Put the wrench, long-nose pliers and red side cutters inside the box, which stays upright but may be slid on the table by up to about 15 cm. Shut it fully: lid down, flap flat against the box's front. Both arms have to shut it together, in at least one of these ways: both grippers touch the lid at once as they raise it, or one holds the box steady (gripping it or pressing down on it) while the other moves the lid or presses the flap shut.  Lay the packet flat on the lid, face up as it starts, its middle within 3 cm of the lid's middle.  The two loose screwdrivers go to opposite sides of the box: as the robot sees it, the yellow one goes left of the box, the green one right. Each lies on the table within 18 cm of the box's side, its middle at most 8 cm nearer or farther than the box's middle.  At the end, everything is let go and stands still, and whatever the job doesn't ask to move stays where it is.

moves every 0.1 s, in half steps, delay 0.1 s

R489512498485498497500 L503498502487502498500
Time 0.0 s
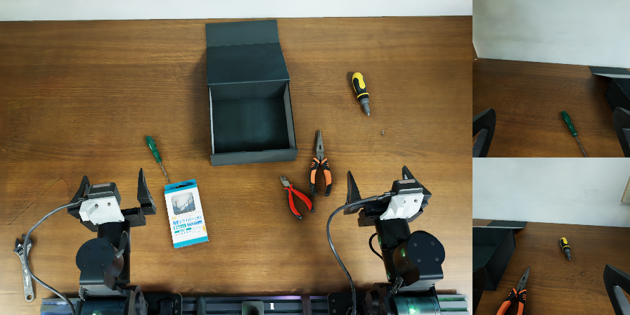C569 R565677310492511599600497509103 L439676307487512598599496513103

R478524493470498494500 L507494504471504497500
R458532486450494488495 L507474507452506496491
R448518484445494485495 L508446510443508495491
R442524485437496482494 L510438514437510493488
R443530488433498481500 L513436516434512494492
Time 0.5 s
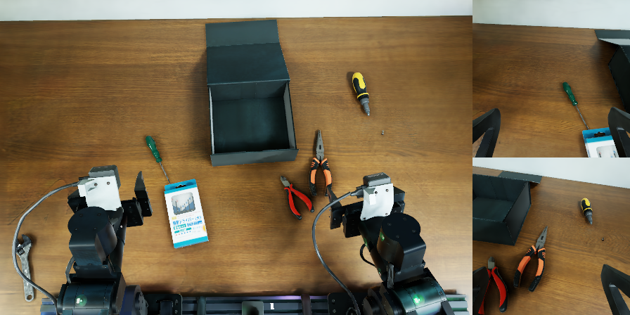C569 R553692305484555582597494524097 L439677306490555583599500513090

R434534487431498485494 L515438520432512493489
R422536486429494488495 L516438523432512493493
R419536488431494492494 L513440523437512493490
R416538489432492493500 L513442523441512494493
R426522496450494500500 L510450521459510496494
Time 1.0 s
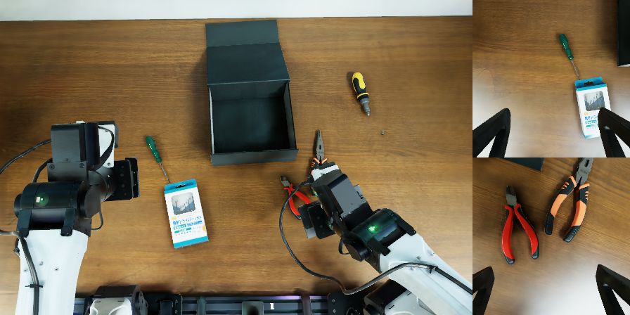C569 R541707298495594533594493534088 L440670306496594534600501508073

R439512497464494503500 L509458523473506496500
R457496502483496508500 L509472516489506498500
R468488505494498508500 L510480514
R476484508500498507500 L509486508504506498500
R480484508503498507500 L508486506504504498500
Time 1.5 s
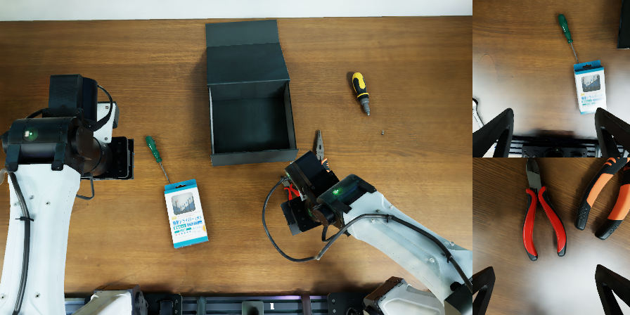C569 R536710297496598517593497536088 L441666308497598522600501507071

R482484509503498507500 L507486507504504498500
R483486508504498505500 L507486507506504499500
R486488507 L506492506
R492492504 L505496503
R495494504 L503496502
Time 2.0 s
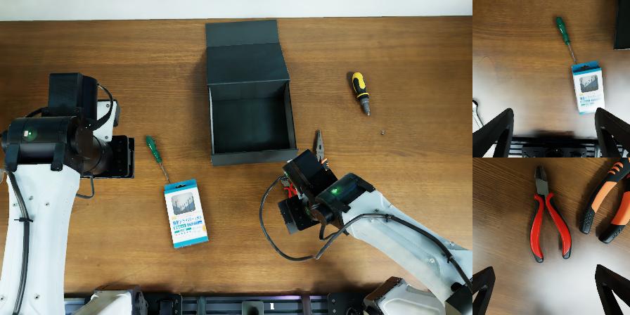C569 R534709298494598518593499537088 L441665308498597523600501505071

R499496502 L502496501
hold
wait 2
R505498521498506503494 L485508487506498499500
R511498541498510506494 L467518473508496498500
R524500579499520509489 L441544448506494499500
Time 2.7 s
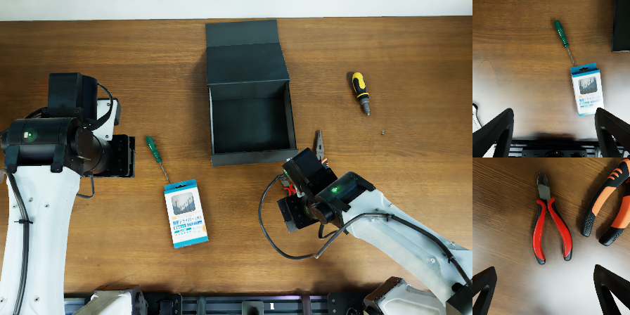C569 R534708300492598519594501535082 L440665308499596527600500506071

R538504605498526511491 L423564436500492500500
R545502622497530512486 L411580428497492501493
R549502627497532515490 L406588424497494501493
R549504620495532514487 L407590420499496502494
R547506609494532513491 L408590421500498500500
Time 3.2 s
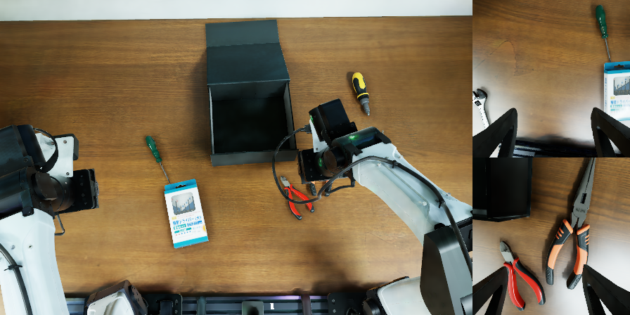C569 R542707325489597520599509510060 L419678295493595530598500521063

R536506582496526509492 L413598422496500495500
R528506558496520507500 L416606421494502491500
R520506528495512504500 L419608423495502489494
R515510513496508502500 L422604423500502490494
R512512503496504502500 L429586430502502494495
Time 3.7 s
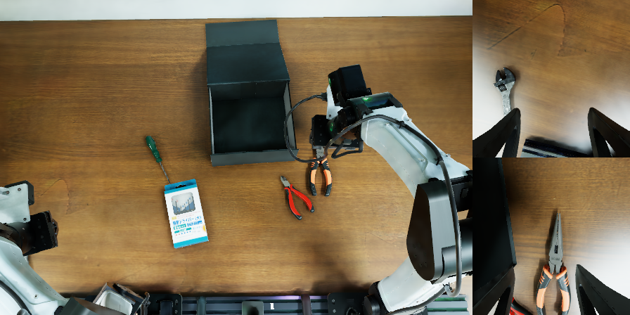C569 R546706337488597521599513500053 L395696279490595529595500531056

R512514501496504502500 L436576435502502494500
R512514501 L453560449503502495500
R512514501 L463550458503502495500
R510512500 L483530479
R506508499 L497518491
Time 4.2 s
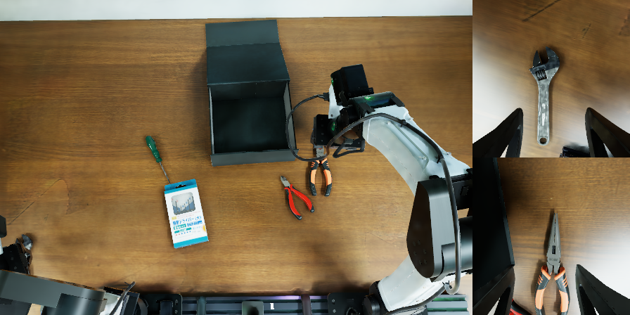C569 R547707337487597520599514498053 L383707268491595529594499534054

R503504499 L501508498
L501506498
R501504498 L501506498
R501504498 L502506497
L502506497
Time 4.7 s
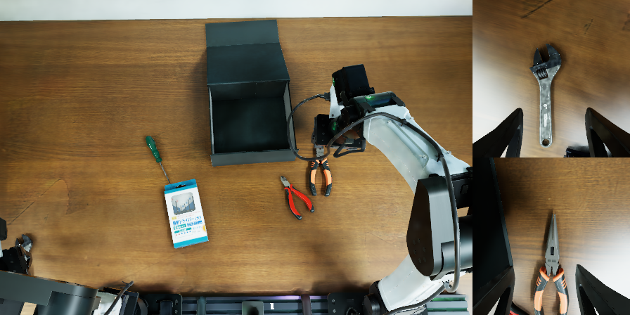C569 R548707338487597520599514498053 L383707268491595530595498532054

L503504499
L503504499
L503502499
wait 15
R504514491 L502530497498502496500
R509528480497500498500 L502560494498506496500
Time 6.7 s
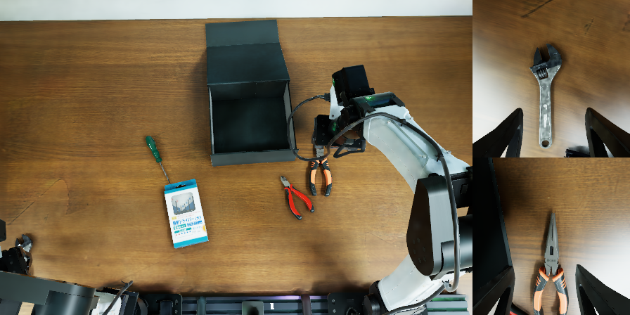C569 R548708337487597520599514498053 L382708268491595531595498532054

R508542474495500497500 L503572495496506495500
R503544481497498498500 L507566497496506495500
R498550489 L501548503497504498500
R493554493 L501538506
R491542503 L497522505496502502500
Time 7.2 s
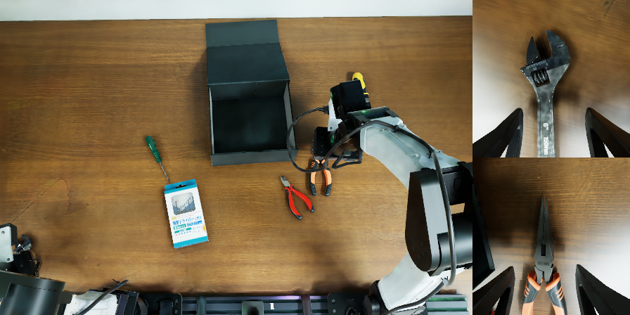C569 R549719334487597518599513497053 L382721268494595531595496531054

R492530509501498498500 L494514506498500503500
R495512511 L501514503
R495510511 L504512501
R496510502 L506512502495502497491
R494510501 L506512502495502497491
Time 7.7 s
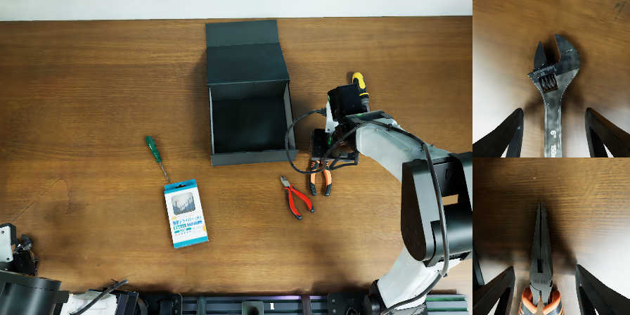C569 R548721335487597519599514497053 L380721268491595531595499531049

R494510501 L509512501496502495495
R494510501 L511512502
R496510502 L511512502
R496510502 L511512502
R496510502499498497492 L511512502496502495460
R494510501499498497492 L511512502496502495460
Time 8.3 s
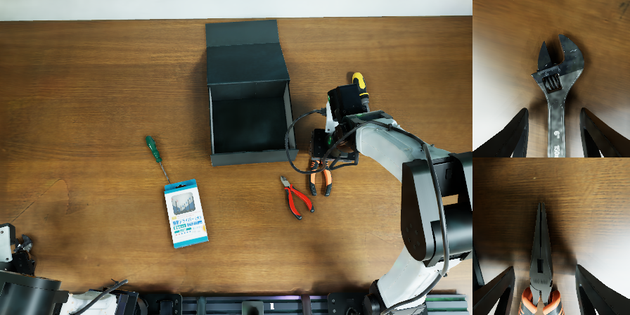C569 R548721335488597520599513497049 L379721268489595531595501531020

R494510501 L513512502497500493481
R493508500 L512510501498500496485
R493508500 L512510501498500496485
R493508500 L514512500497500493485
R493508500498496499460 L516512501497500493490
R493508500498496499460 L514510500497500493490
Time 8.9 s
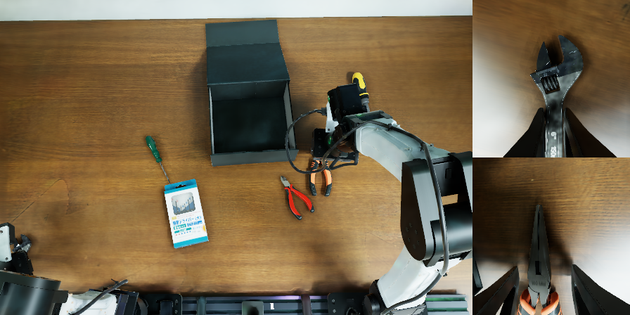C569 R549721336488597520599513497021 L379721268489595531595501531016

R492506497497496501479 L514510500497500493490
R492506497498498499481 L513510502
R492506497498496499481 L513510502
R492506497498496499481 L512510501
R492506497 L512510501
R492506497 L513510502
R492506497 L513510502
R492506497 L512510501
R492506497 L513510502
R492506497 L513510502
R492506497 L513510502
R492506497 L513510502
R491456506503498502490 L513510502
R489408517511498505490 L513510502
R484358520514500505490 L513510502
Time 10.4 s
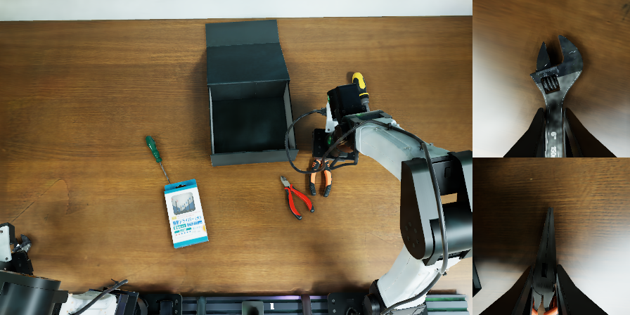C569 R549721333489598514599512496020 L379721268489595531595501531016

R478310540523502506490 L512510501
R463304562522510503490 L513510502
R451326568516518498490 L513510502
R426358580511532498490 L512510501
R410384594508542498490 L512510501
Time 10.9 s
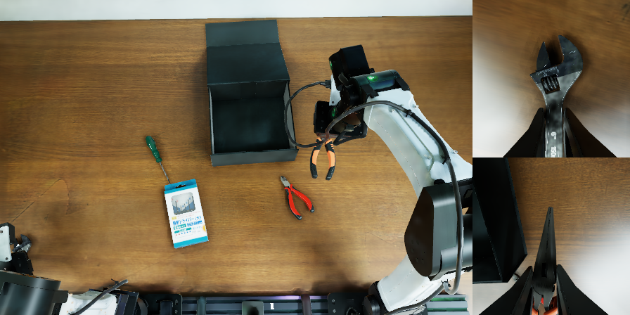C569 R542691341490598517599512490020 L379721268489595531595501531016

R389424596508554498490 L513510502
R375446592511560498490 L513510502
R371490572513562499490 L512510501
R374524557516560498490 L512510501
R408568532512550501490 L513510502
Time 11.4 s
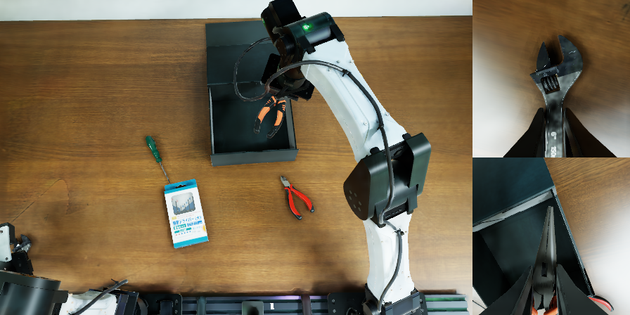C569 R516688358497598519592510462020 L379721268489595531595501531016

R437596518510540500490 L512510501
R476600508506528499490 L512510501
R497604501502518494490 L512510501
R502584497502510494490 L513510502
R503562495502504494490 L513510502
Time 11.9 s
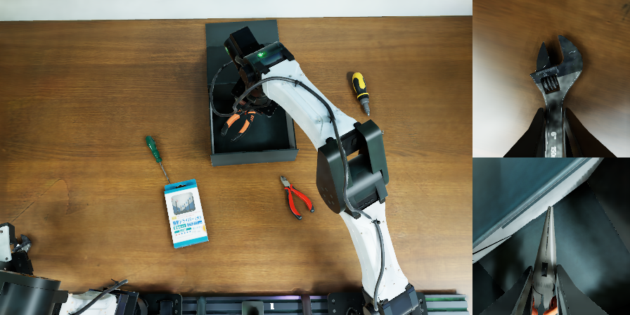C569 R508713361499598521584512448020 L379721268489595531595501531016

R499534497503502495490 L512510501
R497520501505502496490 L512510501
R497506501505500496490 L513510502
R498496499505500496490 L512510501
R497490501505500496490 L512510501
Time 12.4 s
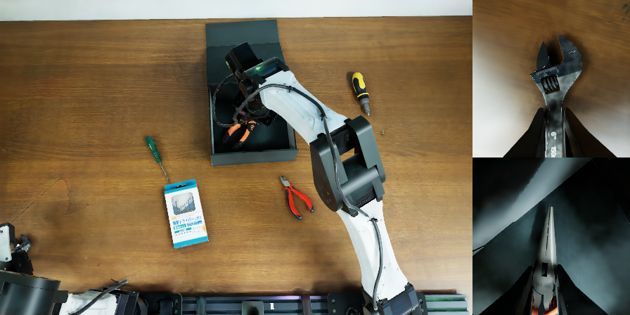C569 R509720360500598520584511447020 L379721268489595531595501531016

R496486502505500496490 L513510502
R496486502505500496490 L512510501
R496484502505500496490 L512510501
R496486502 L512510501
R493486503 L512510501
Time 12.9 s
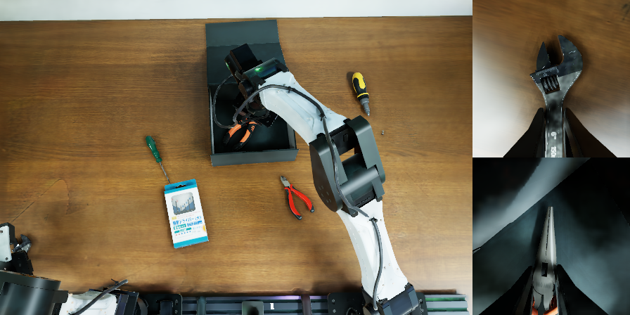C569 R509720360501598521584510447020 L379721268489595531595501531016

R495486504 L513510502
R496486507 L512510501
R497486508 L512510501
R496488507 L512510501
R498492503 L513510502
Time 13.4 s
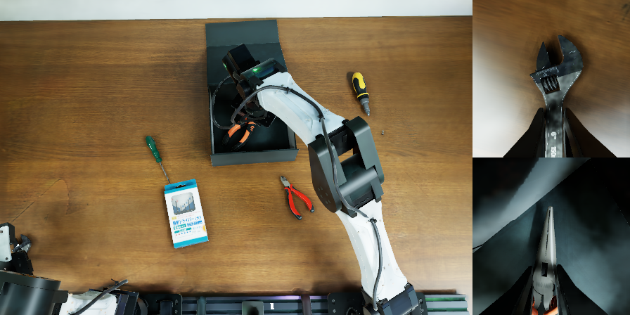C569 R508719360502598522584510447020 L379721268489595531595501531016

R498492503 L513510502
R499494502 L512510501
R499494502 L512510501
R499496502 L513510502
R500496500 L513510502
L512510501
R500496500 L512510501
L513510502
L512510501
L512510501
L513510502
L513510502
R500496500502500501516 L504470505500502500490
R500496500502500501516 L494428508503502507490
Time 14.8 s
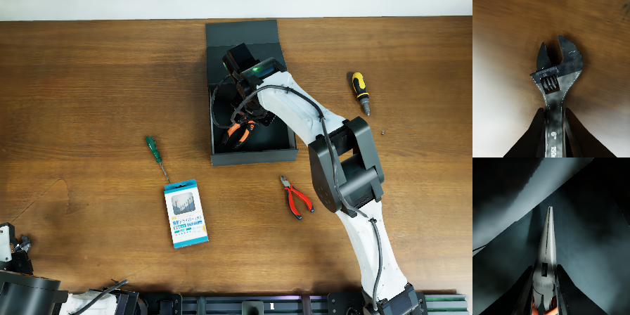C569 R508719360502597522584510447022 L380721268491595530595499530016

R497452505506500502513 L525424524504516508490
R494408506508500503500 L539422543508530517490
R496366495511492502500 L568430563509546518490
R496340488512482503500 L598444573513554513490
R512364443503460499513 L615448580514558512490
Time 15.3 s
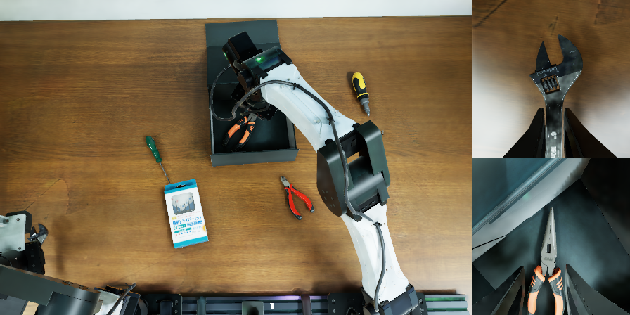C569 R509701358501597524585512448035 L395711276499595531599497510016

R523402409493440496513 L620446584515560510490
R537454378486422488517 L620442586516560508490
R540490365486412485511 L620442586516558508490
R543526362486408485515 L616438588516556508490
R545542362487408487510 L613430591518552510490
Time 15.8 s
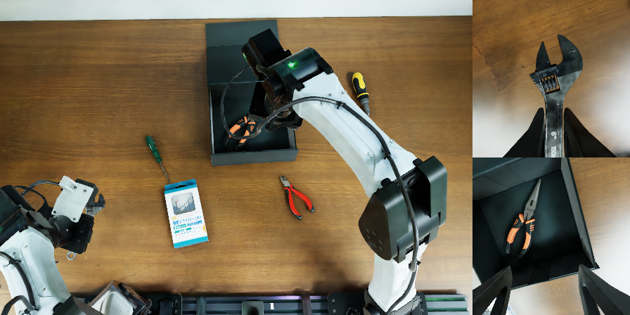C569 R518685337496598522599508486063 L424704292513594532592500461016

R549564364487410487514 L610436594514550507490
R548578368488414489509 L611442597510550507490
R549596378485422487511 L616446593509550504490
R550610384483428486507 L619444595511550505490
R540600406482442488506 L622436597517554504490
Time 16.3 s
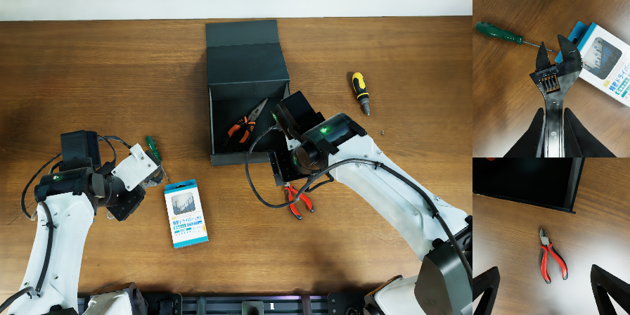C569 R530699312495599515594500533082 L450698307525594524566502425016

R534582424482454488500 L624432599519558503490
R515548457487470494500 L629434595519560501490
R506528473489480498500 L634432591517564500490
R498518484493488500500 L638432589517566497490
R498516484493492500500 L641430588517568492490
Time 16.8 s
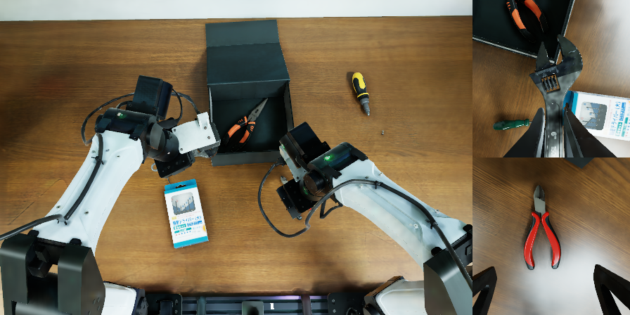C569 R534706304497600510587498549085 L478690325531594514529505404016

R498518484493494500500 L641430588517568492490
R500518483493494500500 L642432586518570491490
R499514487493496500500 L629464577517564492490
R498510492494498501500 L614496567512558493490
R499508494 L570548543504538498490
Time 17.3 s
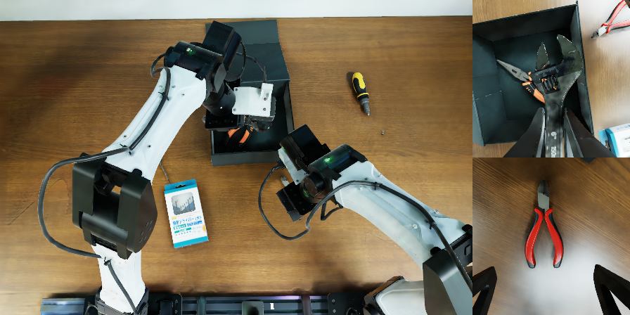C569 R534708303497600508586499551085 L504687341535594501487506401016

R501508496 L539584529498522499490
R501506498 L513592516496510502490
R500506500 L503596507494506506490
R500504500 L499580502495504504490
L501562503496504502490
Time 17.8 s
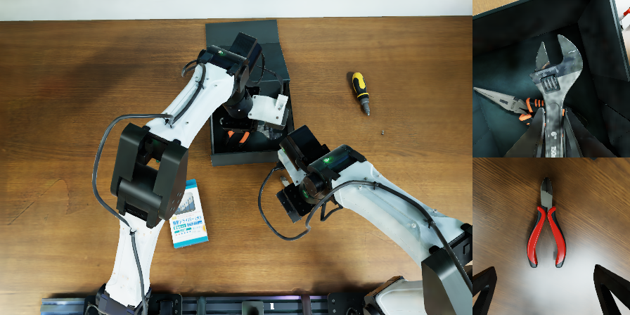C569 R534708302497600506586500551085 L507709343531595492479498402016

L501536506
L503522509
L503508507505502496490
L503498507
L503492507
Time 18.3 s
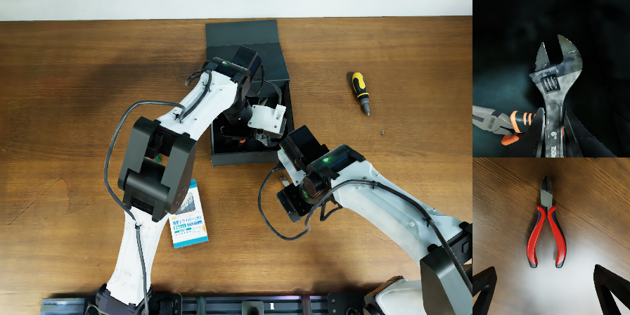C569 R534709302497600506586500551085 L507716343530595490478497402016

L503490507
L501490506
L501490506
L501490506
L501490506
R503530499497498498500 L502490504504502498516
R505560496493498496500 L502490504504502498516
R508572491492498494500 L506446509504498493513
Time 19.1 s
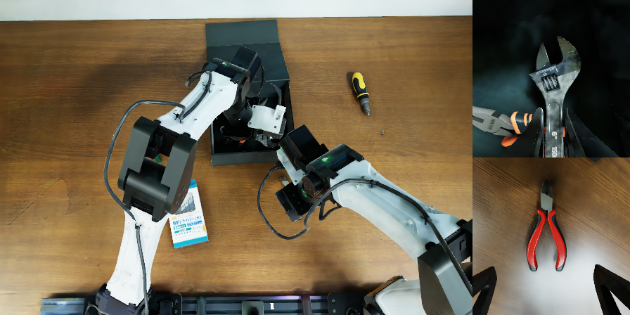C569 R533712304496600507586500551085 L508717344530595491477498403031

R511568483492498494500 L507402512504494491500
R507546493499498497500 L490380529492470480500
R506532494 L475368551482446469500
R504518498503498499500 L456380562470424463500
R502512501503498502500 L451396558462416460500
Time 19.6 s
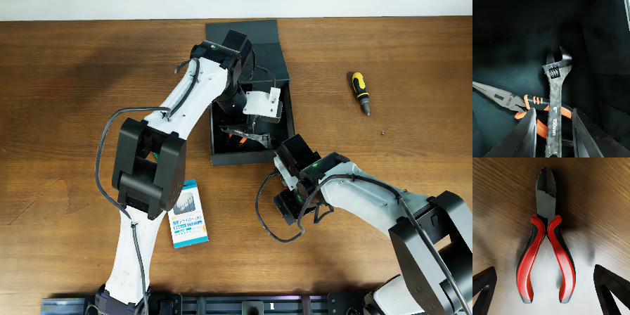C569 R533721303497600505586500551085 L503702348542590489496489401031

R503508499 L459410550454414457505
R505506496 L466418542450414456505
R506504494499498497494 L468420541449414454500
R506504494499498497494 L463422540449414454500
R506504494499498497460 L461430539449416454500
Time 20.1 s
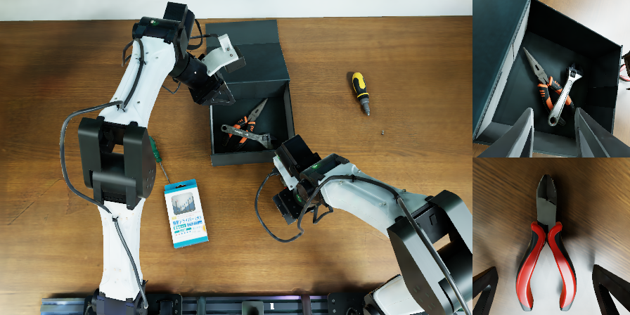C569 R533722304496600507586500551080 L492690359567574498541460418036

R506504494498498499460 L459432532445416453500
R504502498498500499460 L459446532442418454500
R504502498500500500460 L457460531436418452500
R504502498500500500460 L455482530430418453506
R504502498498500499460 L455496527426418452506
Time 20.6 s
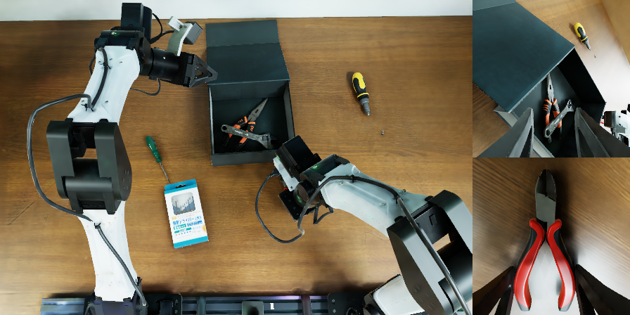C569 R533722303496600506585500552052 L481687370580556521559430460039

R504502498 L450508531425416454500
R504502498 L445516535424414456500
R504502498 L456552536423418457500
R504502498 L471586539422422459500
R504502498 L496588531434444470500
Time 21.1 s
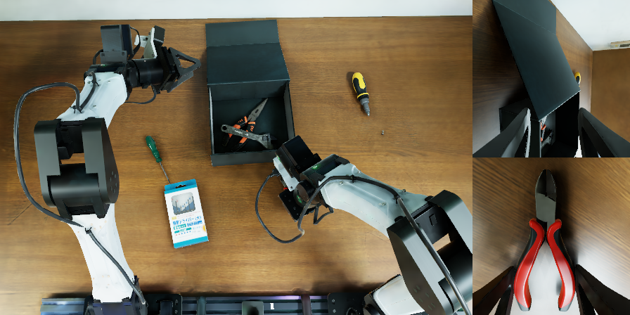C569 R533722303496600506585500552052 L472694379578545544544411513041

R504502498 L513592523447464479500
R502502497 L514572512462478489500
R502502497 L513546506475486495500
R502502497 L507524504485490497500
L501520506490492500500
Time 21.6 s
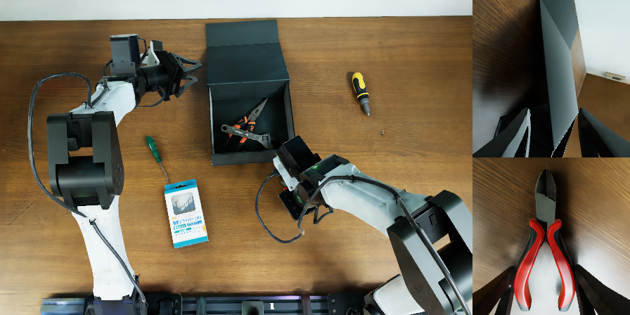C569 R533722303496600506585500552052 L473703381576546546532412536042

L501522503490494500500
L502524501492494502500
L502522501492496502500
L502518501494498501500
L502510501
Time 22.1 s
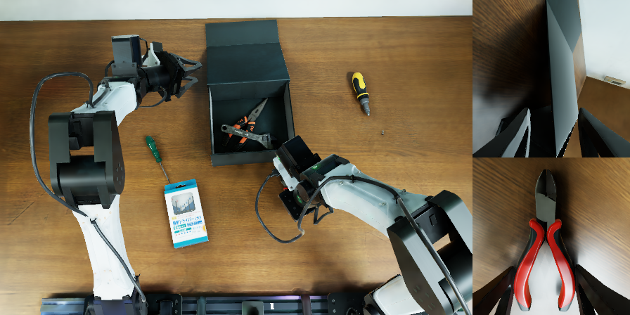C569 R533722303496600506585500552052 L473706381574548546531414540042

hold
L501494503
L501494503
L501494503
L501494503
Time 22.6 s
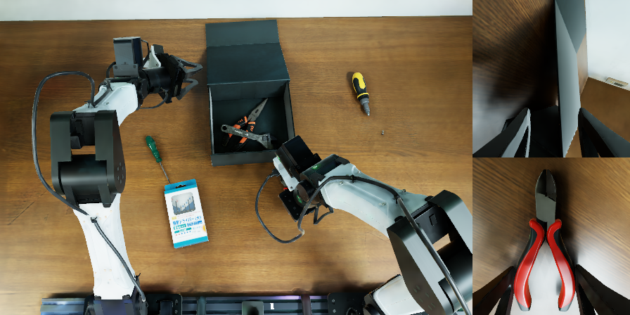C569 R533722303496600506585500552052 L473707381574549546531414541042

L501492503
L501494503
L501494503
L501494503
L501494503
L501496503
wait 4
R491458506505498503490
R482414512509498508490
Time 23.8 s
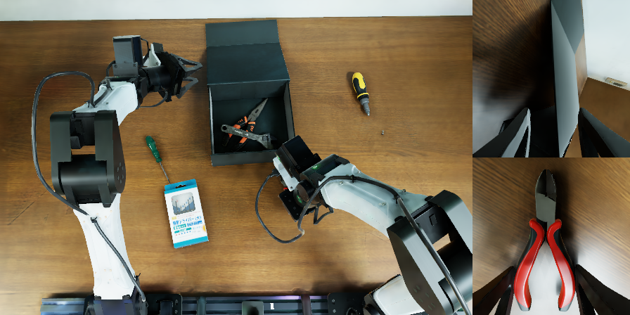C569 R534722302497600505585500552052 L473706382574549546531414540042

R478362529512504511490
R461320565522512517490
R447320589522520515490
R444338593515524510490
R436358609515532510490
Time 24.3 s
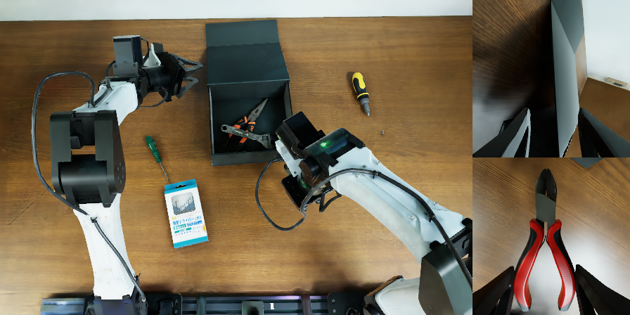C569 R531695307499600503587500549052 L473706382574549546531414540042

R431372620518536512490
R425408635523542513490
R423438646524546511490
R429508638515546506490
R433558628509546504490
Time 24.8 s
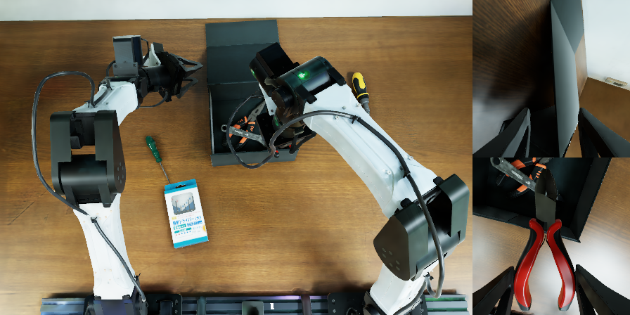C569 R516684332496599509596501529052 L473706382574549546532414540042

R447592604504538501490
R452602588503532499490
R475584555501522498490
R486564534506516499490
R494532523509510501490
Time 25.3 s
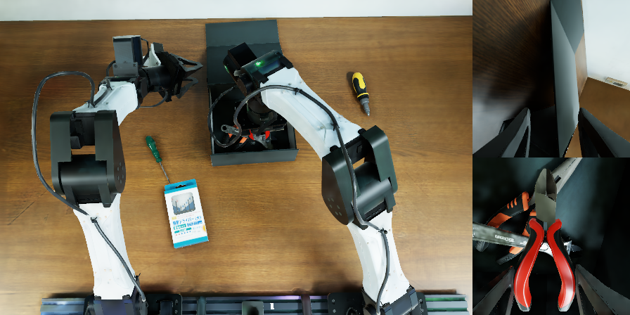C569 R509710344501600503599499513052 L473706382574549546531414540042

R499518516509508501490
R500506514507506500490
R497496515507506500490
R496490517507506500490
R496490517507506500490
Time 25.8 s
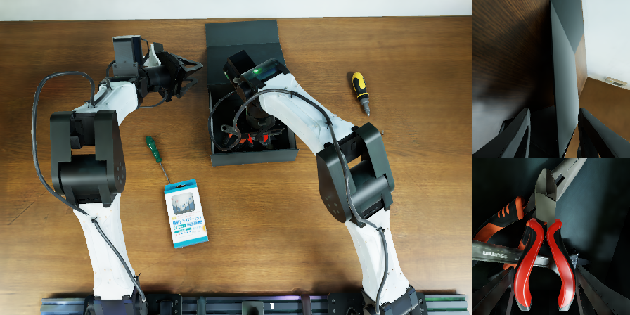C569 R509713343501600503599499512052 L474706382574549546531414540042

R498490518507504500490
R498488518509504501490
R496486517509504501490
R495486514507502500490
R498488511
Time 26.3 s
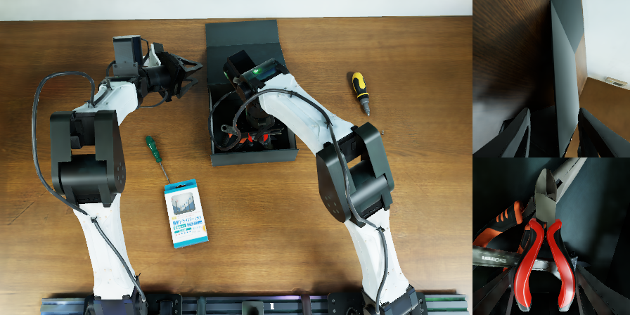C569 R509714344501600505599498510052 L474706382574549546531414540042

R496488509
R497492505
R495492504
R496494502
hold
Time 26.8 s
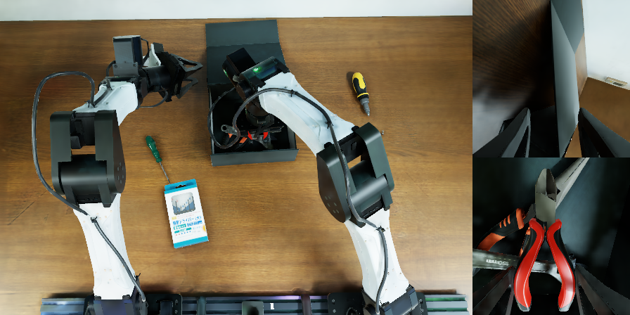C569 R509712346501600507599498510052 L474706382574549546531414540042

hold
hold
R499500497499500502516
R499500497499500502516
R499500497499500502514
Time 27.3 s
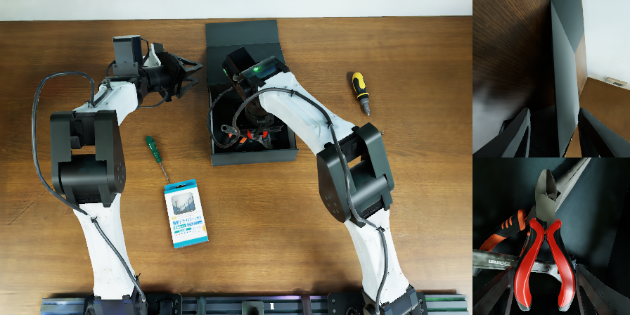C569 R509712346501600507599498510066 L474706382574549546531414540042

hold
hold
hold
R501452503506502502500
R502404508512502503500
R528372512523500506494
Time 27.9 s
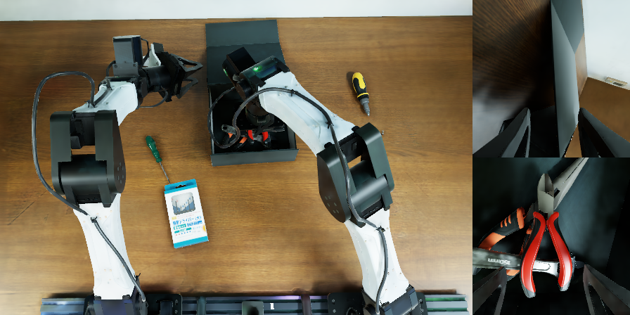C569 R510710345502600505599497510067 L474706382574549546531414540042

R552350516536500507494
R587386503541500504485
R616438504543500500488
R611504493531500494489
R591538487518498491495
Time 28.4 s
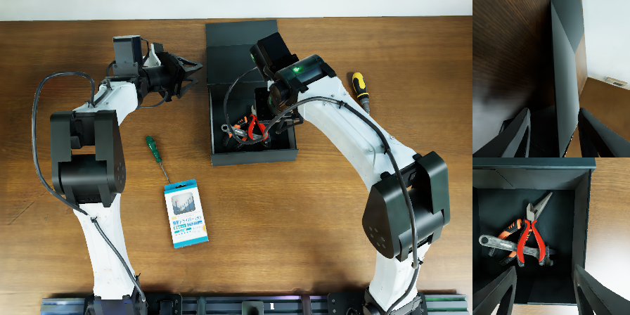C569 R522691347494594533600503508047 L474706382574549546531414540042

R555534487507496490500
R533514491503498492500
R519494501505498496500
R516488501
R516488501
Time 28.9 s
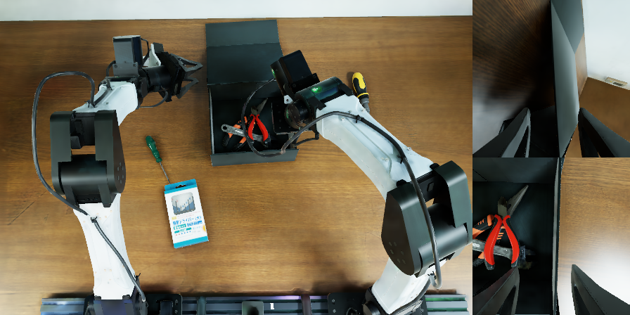C569 R527697345496594534600500510045 L474706382574549546531414540042

R516490501
R513492502
R509496501
R504500501
hold
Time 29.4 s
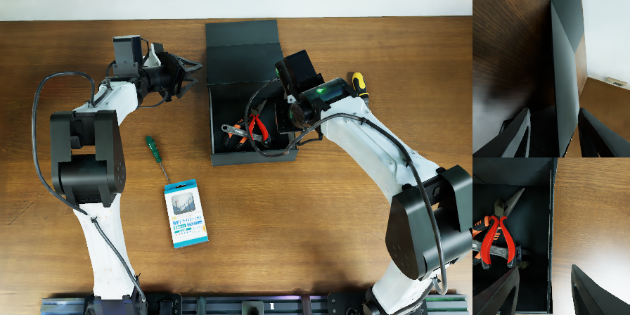C569 R529695345497593536599499510045 L474706382574549546531414540042

hold
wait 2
R507524500498502499500
R514546500497504498500
R516574498493504496500
R512590501489502495500
